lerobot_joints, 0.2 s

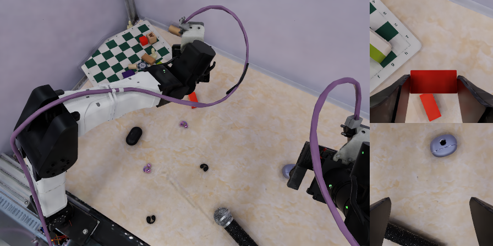R joints 16 86 83 -48 4 5, 371 -212 221, 59 11 -80, 17 -99 -1, 87. L joints -20 117 92 -11 -33 -28, 552 185 155, 82 28 -50, 37 -93 9, 50. Camera 142 -5 753, 35 19 -92, 49 -87 1
{"right_j1.pos": 15.6, "right_j2.pos": 86.1, "right_j3.pos": 82.8, "right_j4.pos": -48.2, "right_j5.pos": 3.9, "right_j6.pos": 4.9, "right_grip.pos": 100, "left_j1.pos": -20.5, "left_j2.pos": 116.9, "left_j3.pos": 92.3, "left_j4.pos": -10.9, "left_j5.pos": -33.3, "left_j6.pos": -28.3, "left_grip.pos": 58}

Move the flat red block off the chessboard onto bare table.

{"right_j1.pos": 15.6, "right_j2.pos": 86.1, "right_j3.pos": 82.8, "right_j4.pos": -48.2, "right_j5.pos": 3.9, "right_j6.pos": 4.9, "right_grip.pos": 100, "left_j1.pos": -24.8, "left_j2.pos": 119.8, "left_j3.pos": 93.3, "left_j4.pos": -12.9, "left_j5.pos": -37.6, "left_j6.pos": -32.4, "left_grip.pos": 9}
